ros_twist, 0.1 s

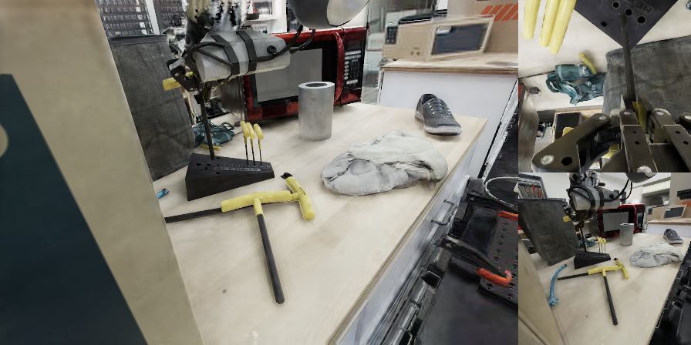R 635 303 198, 63 -13 -76, 19 98 -1, 12. Camera 195 571 294, 65 -59 -48, -70 -71 -8

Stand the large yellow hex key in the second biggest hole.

twist: {linear: {x: 0.002, y: 0.000, z: -0.019}, angular: {x: 0.00, y: 0.00, z: 0.00}}
gripper: {position: 0.000}
